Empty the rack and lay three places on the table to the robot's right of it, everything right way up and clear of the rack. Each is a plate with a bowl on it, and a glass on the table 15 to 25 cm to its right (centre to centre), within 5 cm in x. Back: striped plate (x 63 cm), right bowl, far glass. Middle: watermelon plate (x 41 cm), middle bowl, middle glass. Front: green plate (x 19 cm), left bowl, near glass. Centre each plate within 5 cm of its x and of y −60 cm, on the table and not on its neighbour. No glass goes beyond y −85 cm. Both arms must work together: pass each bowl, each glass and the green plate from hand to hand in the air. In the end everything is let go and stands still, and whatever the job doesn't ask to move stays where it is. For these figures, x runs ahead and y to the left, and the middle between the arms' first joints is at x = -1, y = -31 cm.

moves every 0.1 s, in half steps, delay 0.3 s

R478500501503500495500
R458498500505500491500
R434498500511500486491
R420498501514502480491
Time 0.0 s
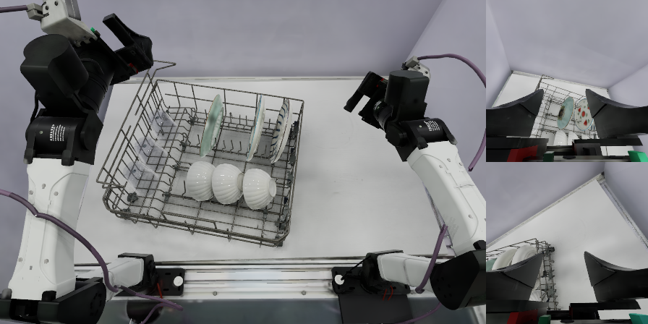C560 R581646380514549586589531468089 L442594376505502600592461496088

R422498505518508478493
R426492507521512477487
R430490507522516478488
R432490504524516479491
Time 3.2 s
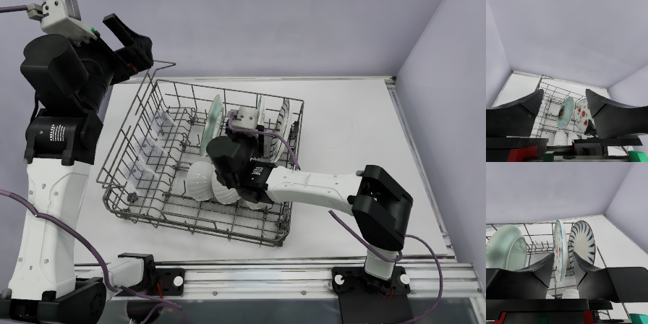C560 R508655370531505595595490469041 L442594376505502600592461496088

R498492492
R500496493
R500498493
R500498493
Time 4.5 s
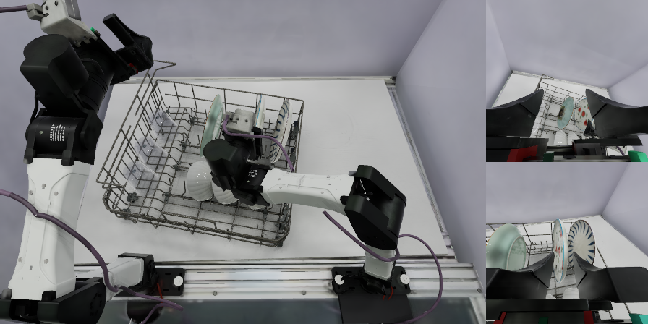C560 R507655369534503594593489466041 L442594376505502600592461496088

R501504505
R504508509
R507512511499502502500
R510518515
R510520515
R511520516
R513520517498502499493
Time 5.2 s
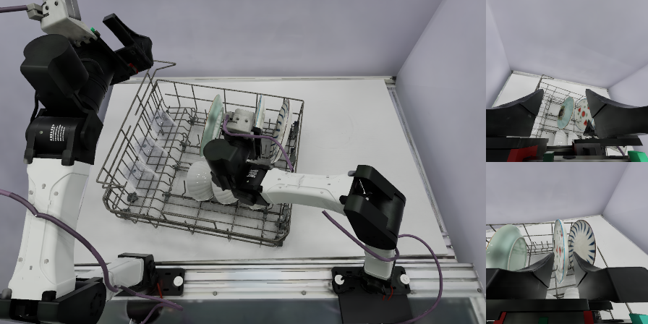C560 R507655369534503594594490466041 L442594376505502600592461496088

R513522517500502500493
R511526516500500500495
R513528517
R516530516498500496500
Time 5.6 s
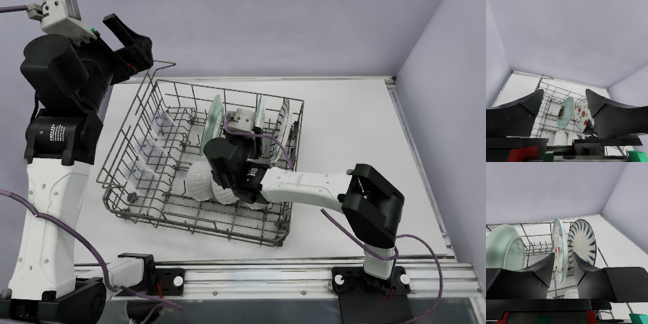C560 R508657371536503593593490465037 L442594376505502600592461496088

R515530518
R513532517
R514532515496500495500
R514534515
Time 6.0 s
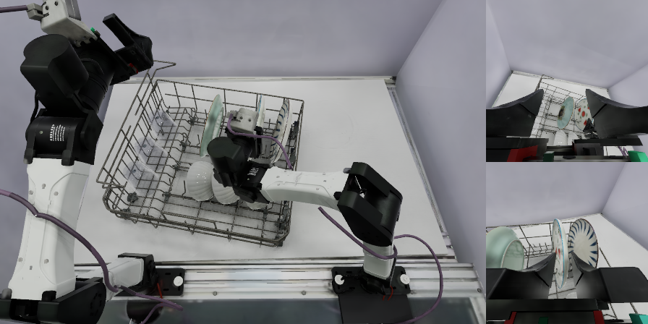C560 R509658373537503593593492463034 L442594376505502600592461496088

R516534516
R516534516
R516536516498500496500
R513534513
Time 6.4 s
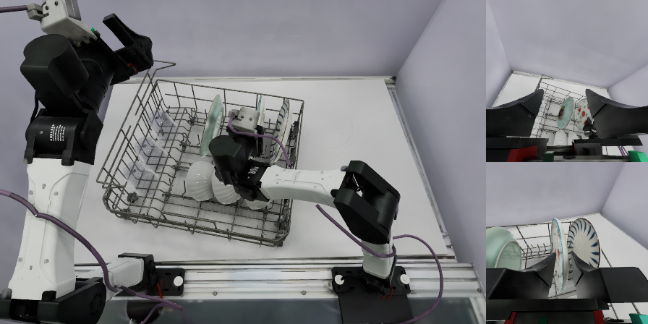C560 R510660374538503592592492462034 L442594376505502600592461497088

R511530509
R510524506
R509518505
R509518505496498495500
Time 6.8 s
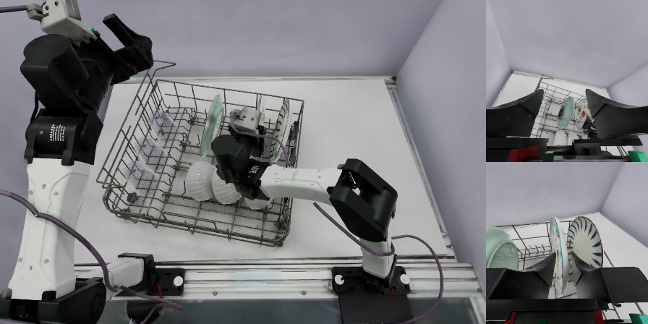C560 R511662376539503592592492461034 L442594376505502600592461497088

R511518504496498495500
R511518504496498495500
R510518503496498495500
R506512501
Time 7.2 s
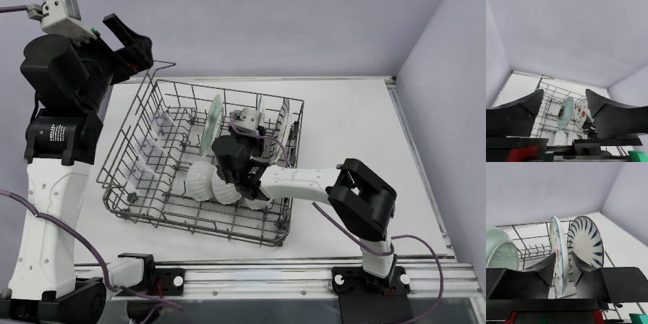C560 R511663376539503592592492461034 L442594376505502600592461497088

R500504500
hold
hold
hold
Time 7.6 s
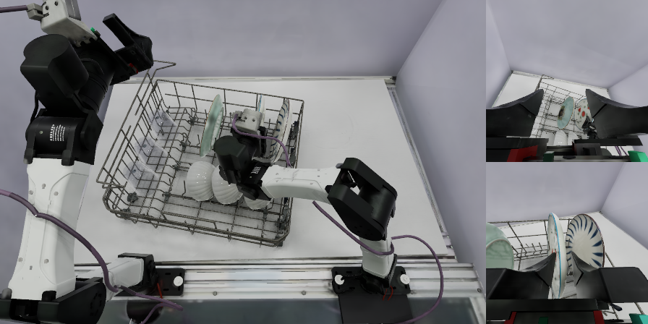C560 R513665377539504592592489462034 L442594376505502600592461497088

hold
hold
R501496498500500500466
R501496498500500500466
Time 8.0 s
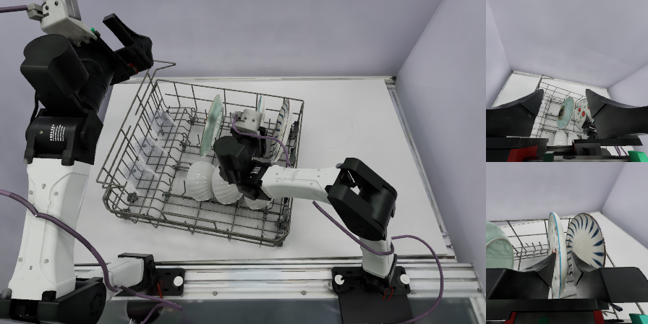C560 R512665377539504592592489462034 L442594376505502600592461497088

R502496501500500500479
R502498501500500500488
R503498499500500500488
R501498498500500500488
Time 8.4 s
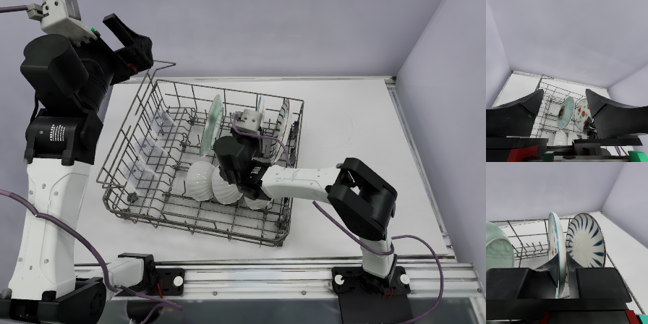C560 R512665377539504592592490462013 L442594376505502600592461497088

R501492498
R503486499499500497490
R503480499
R503476499497502493490
R500470500498502492490
R502468501498502492490
R500468500497502489490
R497466501496502488490
R495462501493504484490
R495462504494506483490
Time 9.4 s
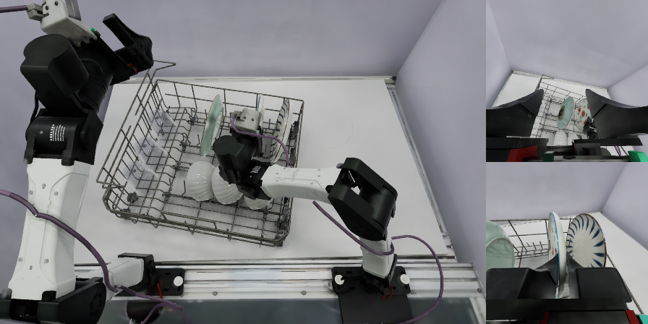C560 R512665377538504593592488463013 L442594376505502600592461497088

R495464504495506481490
R493470503497506482490
R491468504496508484490
R491466504496510484490
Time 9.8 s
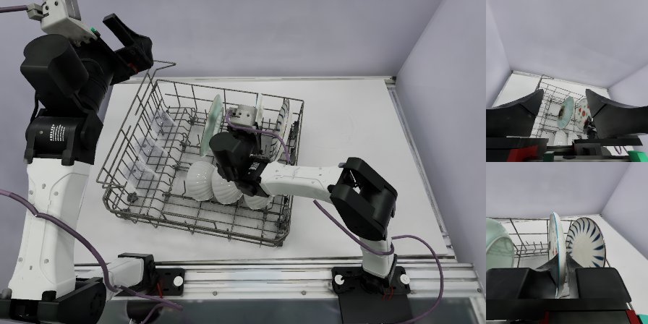C560 R511663378536505593592481465012 L442594376505502600592461497088

R492464502497510482490
R492462502498510485490
R493462500499510486490
R491460499499510483490
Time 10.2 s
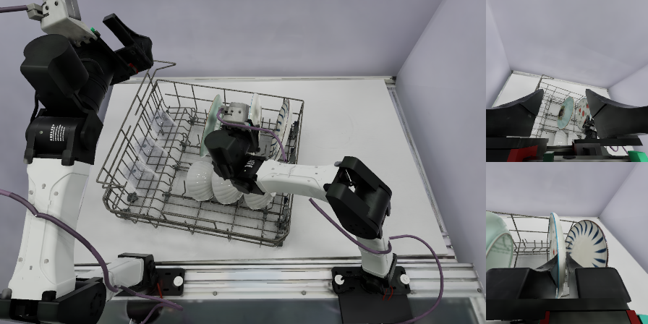C560 R509663379536506593590472467012 L442594376505502600592461497088

R494456499499510486490
R495452497500512488490
R499452495502512492490
R504450493503512495490
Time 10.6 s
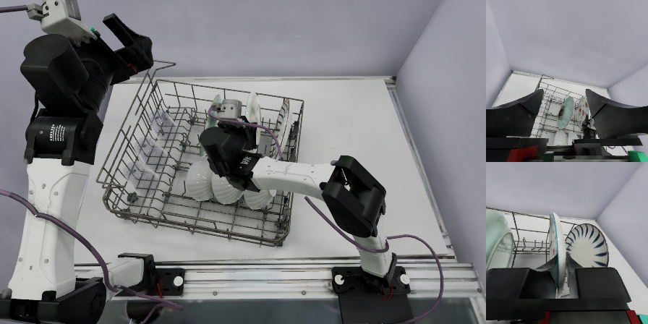C560 R507662380536506593588464469012 L442594376505502600592461497088

R505450491505512499490
R507446492506512501490
R508442491506512501490
R508440491506512501490
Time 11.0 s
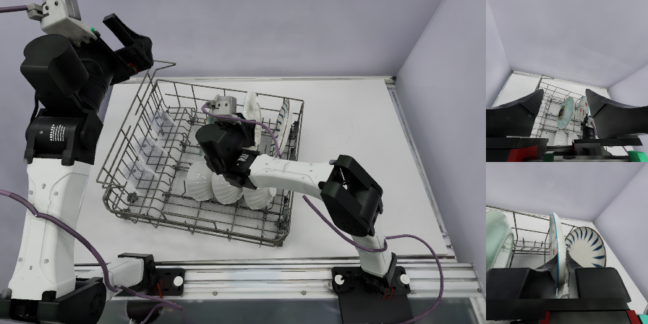C560 R506661380536506593586459470012 L442594376505502600592461497088

R510438492508512502490
R511436490508512502490
R511432490507512504490
R511428490509512505490
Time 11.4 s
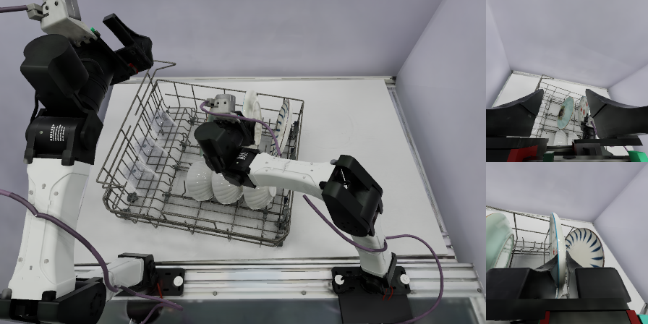C560 R506659381536507593586458470012 L442594376505502600592461497088

R513424489509512505490
R513426489509512505490
R513422489510512506490
R513422489510512506490
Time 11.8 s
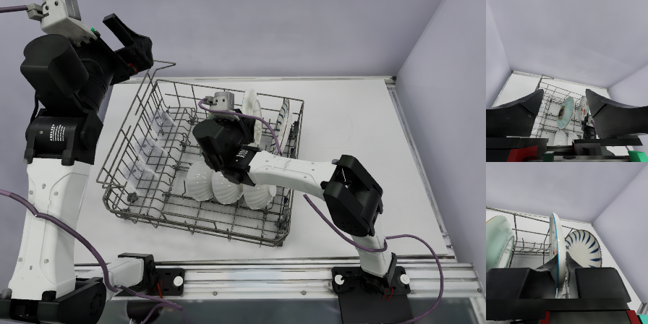C560 R505658381536507593585457470012 L442594376505502600592461497088

R516428489510512506490
R516428489509512508490
R516430489509512508490
R516430489509512508490
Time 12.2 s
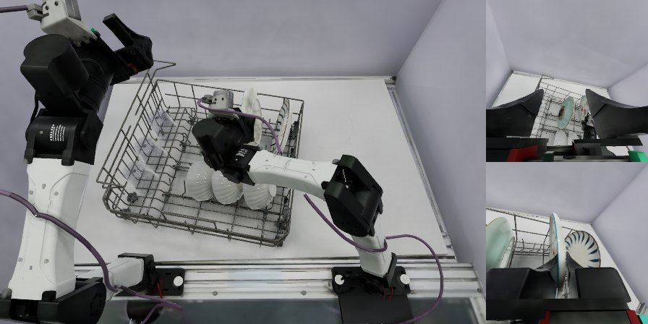C560 R505657381536507593585456471012 L442594376505502600592461497088

R516432489511512509490
R516438489511512509490
R516448489509510508490
R512458491508508507490
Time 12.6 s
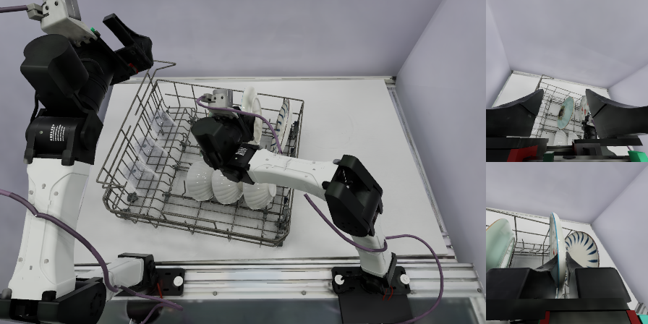C560 R505655381536507593584455470012 L442594376505502600592461497088

R509476496506506506490
R502494501
R495510504
R491516507
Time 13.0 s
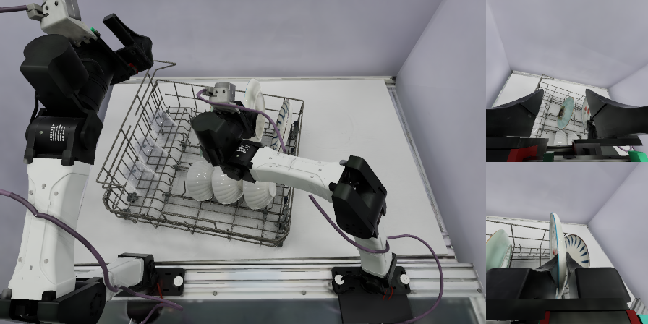C560 R507648379540504591584458465012 L442594376505502600592461497088

R489518507497494501490
R489518507498494499490
R490518506497494498490
R490516506498494499490
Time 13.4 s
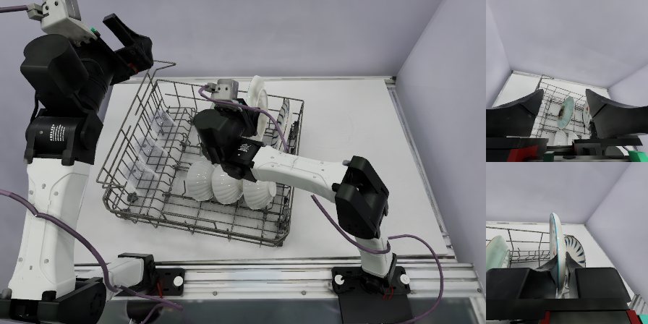C560 R508645379543503590583460462012 L442594376505502600592461497088

R491516507497494498490
R491516507497494498490
R491516507497494498490
R492516505
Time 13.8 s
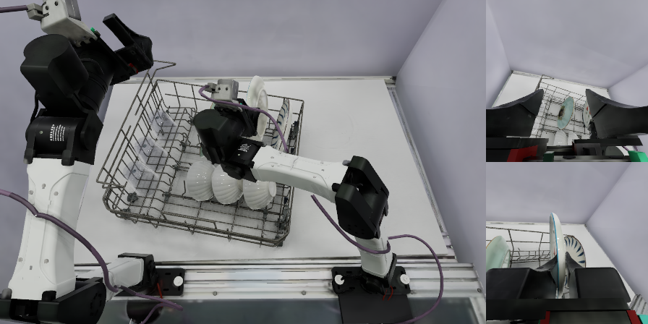C560 R508645379543503590584461462012 L442594376505502600592461497088

R492514505
R493514503
R493514503
R493512503
R493512503
R493512503
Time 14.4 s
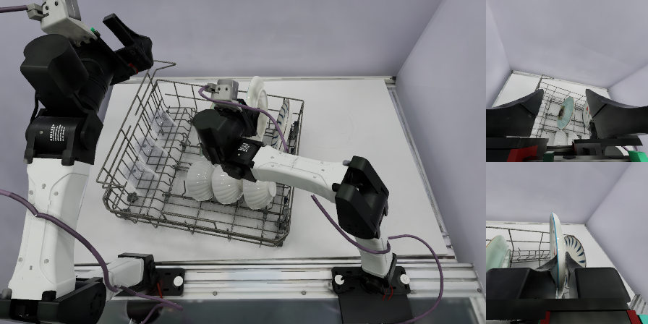C560 R508646378543503590584460462012 L442594376505502600592461497088

R493512503
R493488503
R493466503
R498438508501498503490
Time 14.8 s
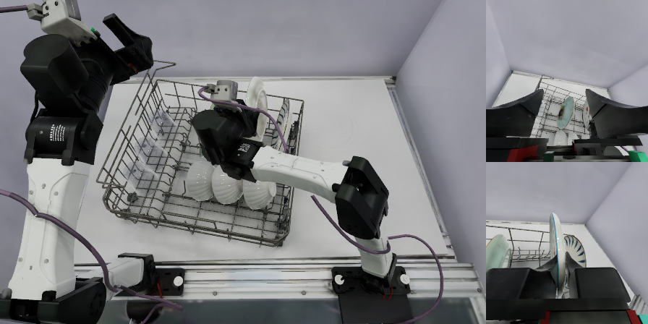C560 R508646378542503591584460462012 L442594376505502600592461497088

R510406511506506506490
R522388511511512509490
R539388516513518513490
R552394522513522513490
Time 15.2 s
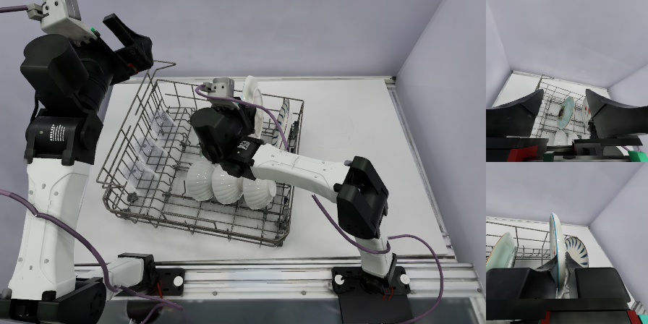C560 R505644380536505593586459469012 L442594376505502600592461497088

R562392525516524516490
R553410517515522514490
R560420520516522516490
R567426521518522520490
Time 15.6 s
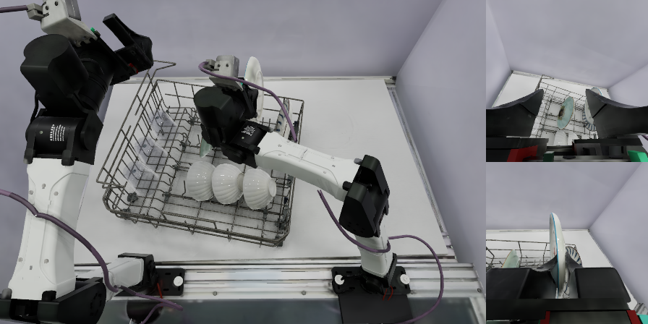C560 R507631384538504592587466465012 L442594376505502600592461497088

R580418527522524525490
R569422518522520525490
R579426519526520527490
R584434520526520530490
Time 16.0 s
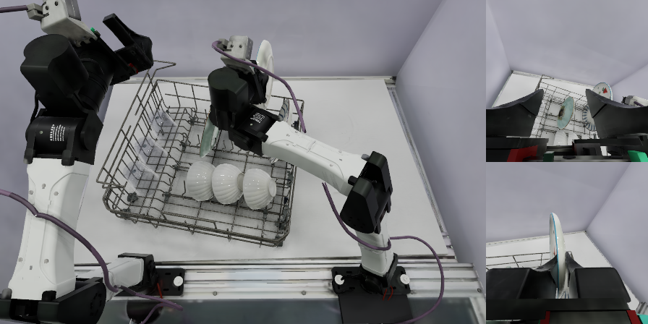C560 R514625389544501590586471458012 L442594376505502600592461497088

R596438522528520531490
R579446512524516526490
R588452513526514527490 L506510501499502502500
R589454511531512530490 L513522501498506503500
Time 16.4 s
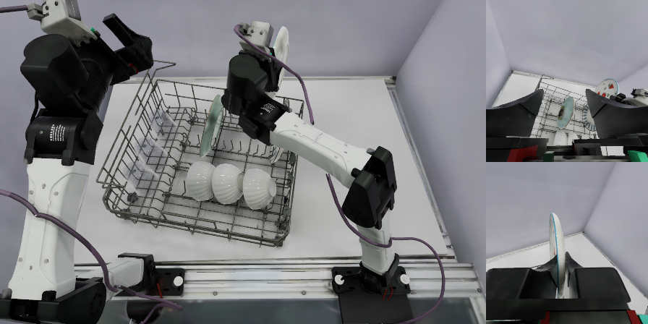C560 R523621395552498586584480449012 L442594376505502600592461497088

R594458514536510533490 L520532502495508504500
R575452507534508529490 L514522499498508503500
R578456509535508530490 L527522498500512507488
R578462507538506530490 L540534496501518510488
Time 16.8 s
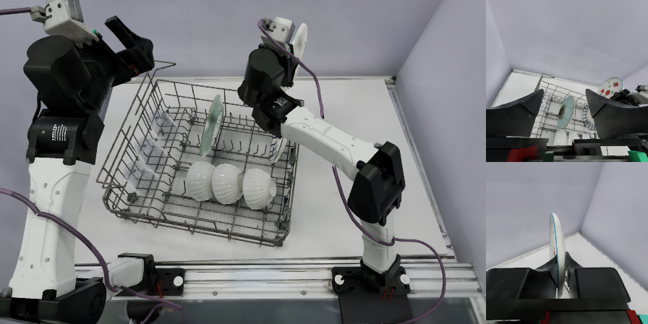C560 R535623401558497581580487442012 L442598376505505600592461498088

R584472508540506531490 L550552498499522513491
R566462502537504527490 L543534498503520511500
R572464504541504529490 L543528498504522512486
R574468500543502530490 L543526498506522513486
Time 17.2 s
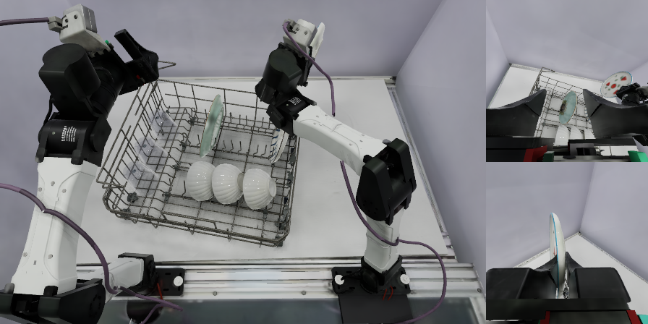C560 R545627405562496578578496438012 L445606377508511599593463496077

R582476500544500531490 L552540499503526514490
R563466496542500527490 L544530496506522510500
R563468496544500528490 L544530496506522510486
R560472494547498530490 L546532497506522510486
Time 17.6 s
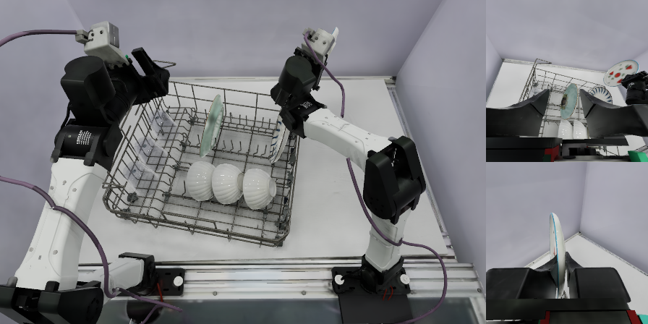C560 R556634409565494576576504436012 L450616377516517597594467490063

R564482494549496531490 L553542497504526512490
R551468493545496529490 L544528496507522509500
R553470492547494530490 L543532498507522509490
R552472491549492531490 L545536499506522510490
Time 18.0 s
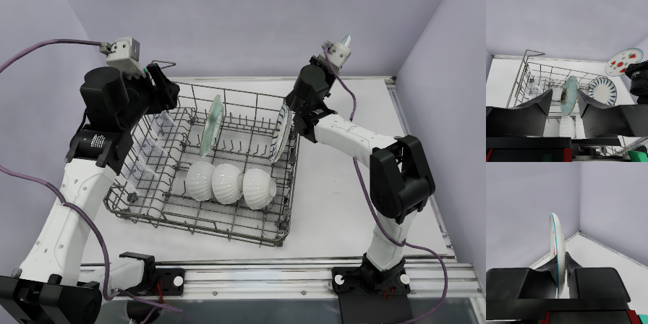C560 R565641410565494575575513436012 L455626377524522595594470483050

R556484489552490534490 L552550499504526512493
R544470489548492529490 L544538501506522510500
R542472488549490531490 L543540502504522509500
R538472488551488535490 L545544503504522509500
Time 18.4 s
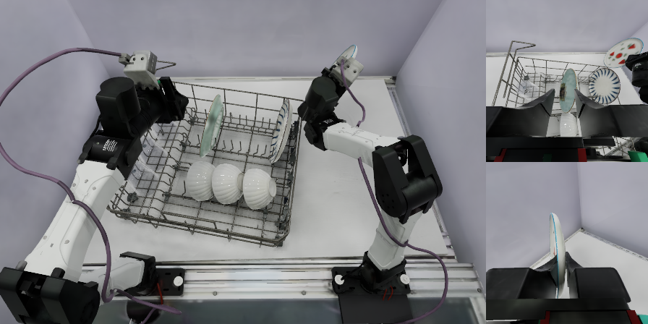C560 R573651411564494577576522439012 L460635377531526591593474476040

R541484485554486539490 L550554502503524511500
R532466489550488532490 L544544501502520508500
R535462488551488535490 L536532503505518508500
R533464487552486538490 L531518502507516504500
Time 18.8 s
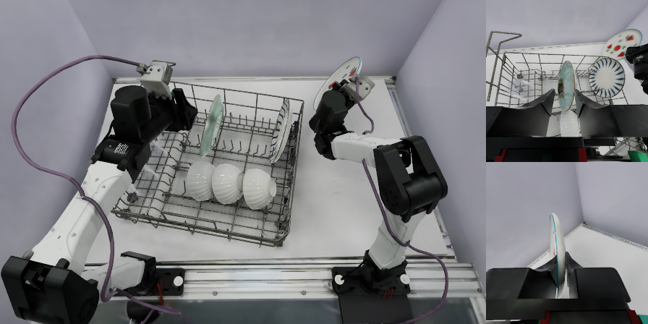C560 R580662411560497580577531444012 L465644376537530588592477469040

R533478485553482541490 L531518502507516504500
R537488480549480543490 L530514501505514503500
R538484483549480546490 L522504502505512503500
R529470490550480541490 L518494501508508502500
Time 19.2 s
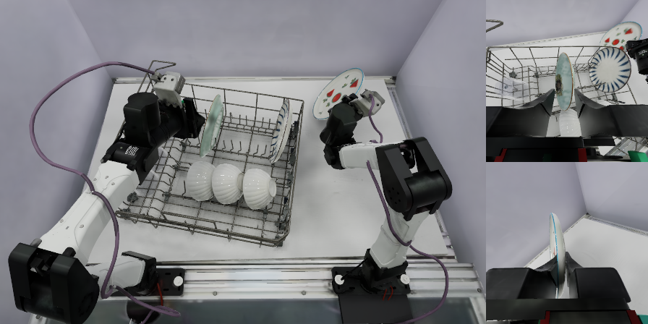C560 R585673409554501584576543451012 L469651376542534584591479464040

R525470489548478545490 L515490502509508501500
R522476487544474547490 L515490502507506500500
R514464492542480539490 L513492501507506500500
R515468490537480539490 L512494500504506500500
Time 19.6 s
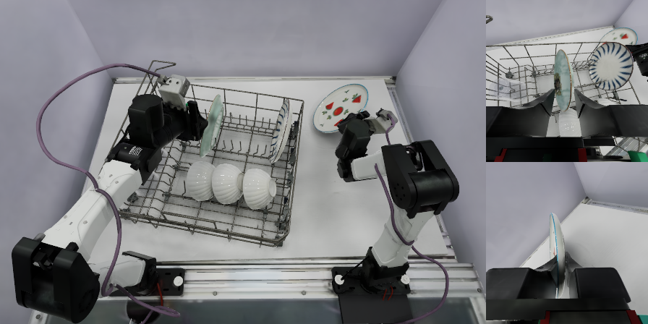C560 R592685404546509588571557458012 L470654376543535583590480461040

R510466492535478539490 L507496500
R508466486532472545490 L504498500
R510470483528470547490
R507468481524470545490
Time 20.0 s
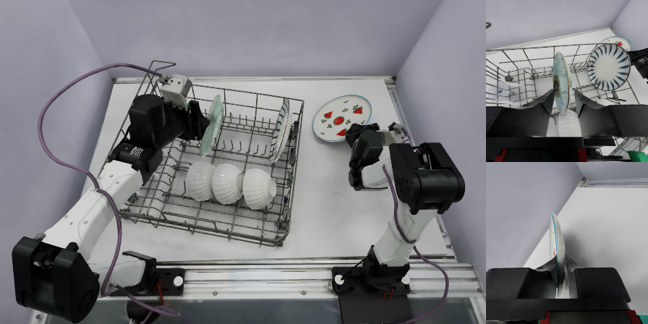C560 R596694400535517592561570463012 L472653376545533583589481459040

R497468482521468543490
R489466479517466543490
R483468478515464541490
R481468473510462541490
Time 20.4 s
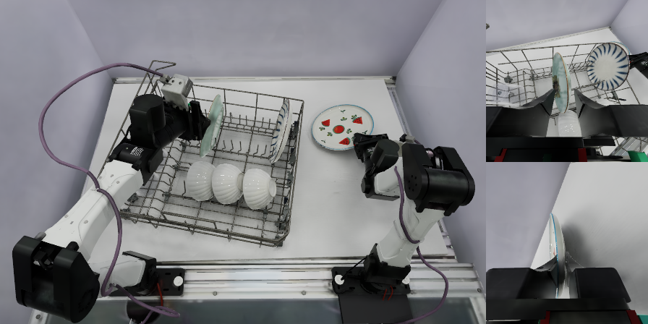C560 R599700395520526594546582467012 L472653376546533583589481458040

R482466468509462540490
R480474467511464537490
R480484467510466534490
R479502480515474521490
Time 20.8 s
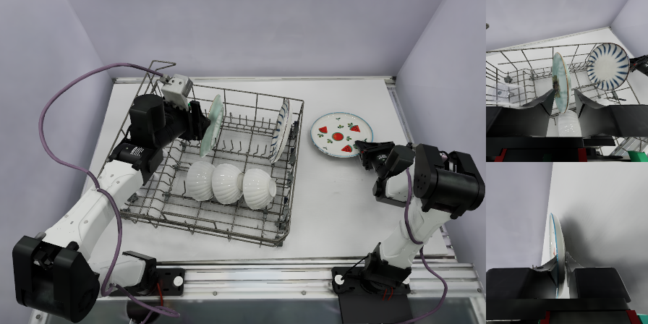C560 R599704389500534594529590468012 L472653376546533583589481458040

R481522493515480509490
R486524503521488501490
R494518510523492493490
R497514510519496492490
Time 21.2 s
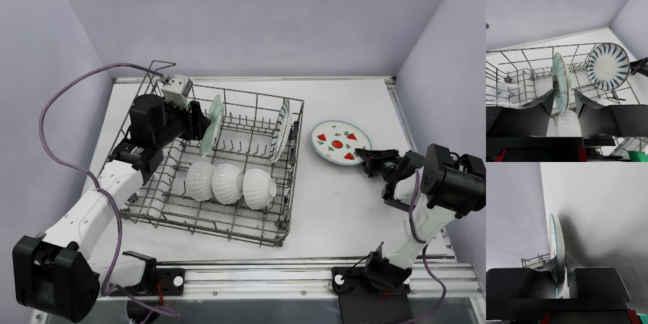C560 R598708384482536591515593466012 L472653376546533583589481458040

R501516505510500492490
R504524500501502487514
R507530500495504481500
R510532499492504474510
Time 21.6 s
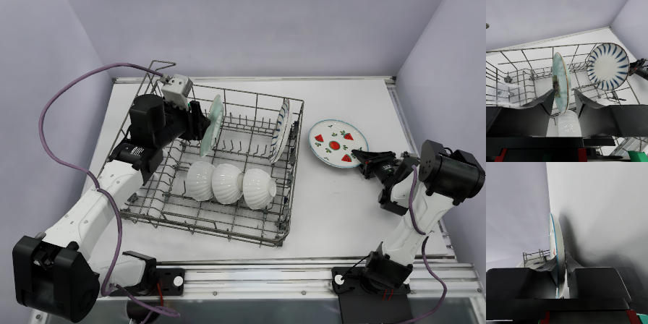C560 R596708384476526593513596477012 L472653376546533583589481458040

R513534498491504469500
R521530496488506458504
R531526495484506449505
R547520491483508443512
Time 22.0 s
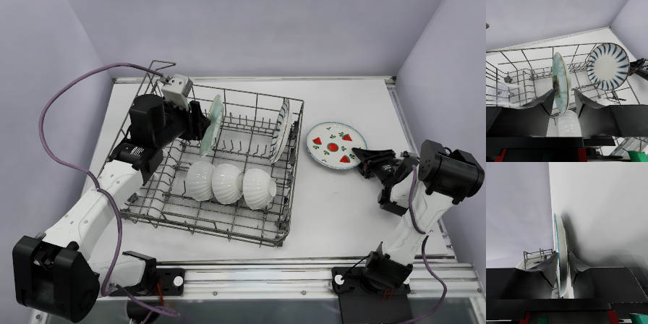C560 R595708385475526593515596477024 L472653376546533583589481458040

R561516488482508440509
R575498484484508449513
R586482481486508457507
R572484485490508466505
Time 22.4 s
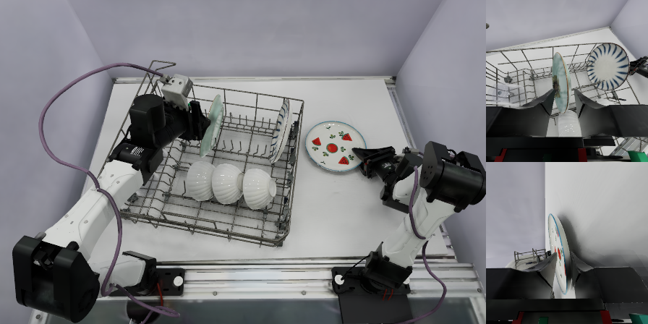C560 R596708384478533592529592474032 L472653376546533583589481458040

R540464491494506466500
R509448496497502466500
R498440499499502467500
R479434504505504461500
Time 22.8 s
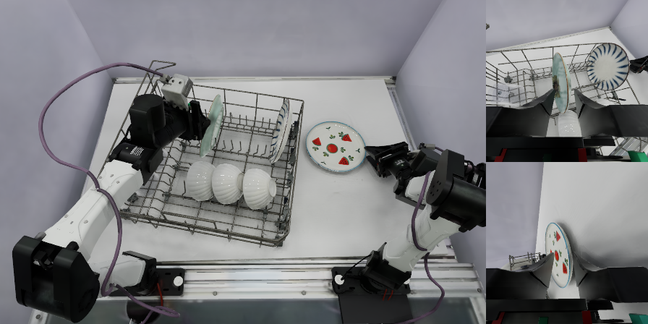C560 R606704382486540591540586468042 L472653376546533583589481458040

R465446507506508459500
R452460506503510455500
R464476502503512460500
R480486495501514463500
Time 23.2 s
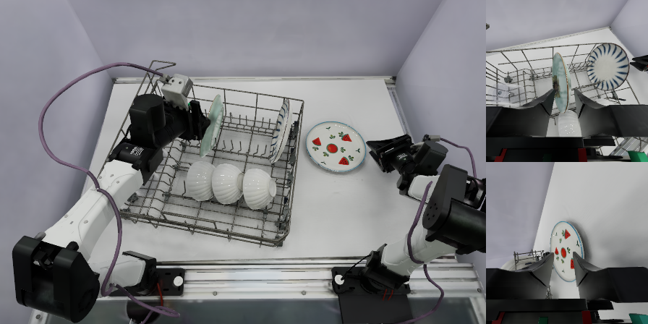C560 R603693381489540591548582470042 L472652376546533583589481458040

R494492494500516465500
R494494494499516467500
R494490494502514469500
R500492496503514472500
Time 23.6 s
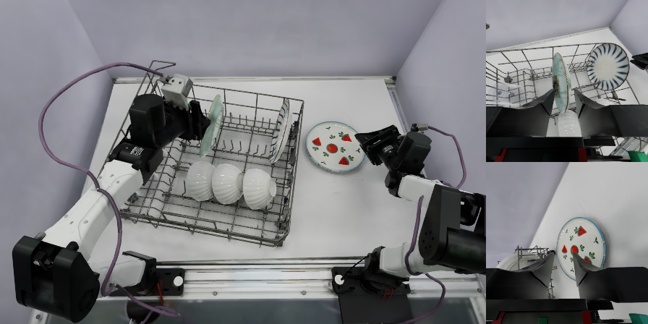C560 R593686382493538592558577473042 L472652376546533583589481458040

R508496495502514473500
R509498496501512475500
R509498496503510476500
R507496497503510476500
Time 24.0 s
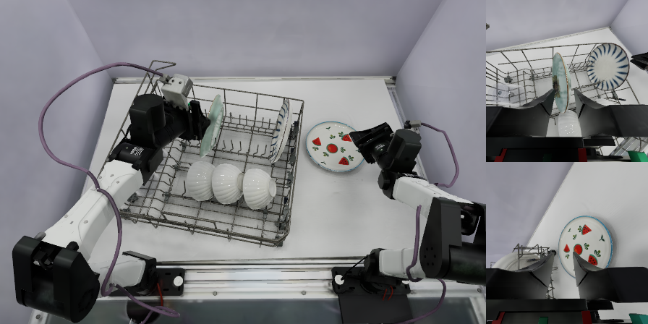C560 R588683382497538592563573472042 L472652376546533583589481458040

R505492499504510477500
R508494498504508477500
R514496499503508479500
R521498501504508481500
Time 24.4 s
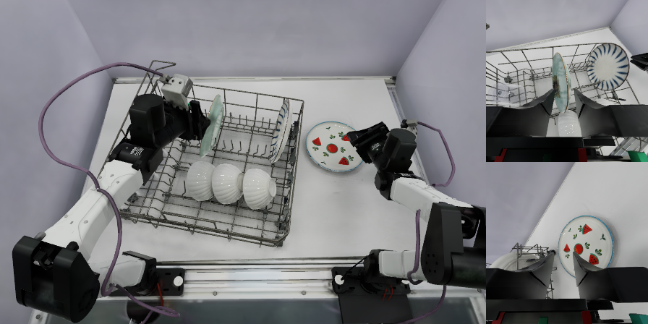C560 R586683382500539592565570471042 L472652376546533583589481458040

R519500500503508483500
R518498501503506483500
R516498500503506483500
R514498499504506486500
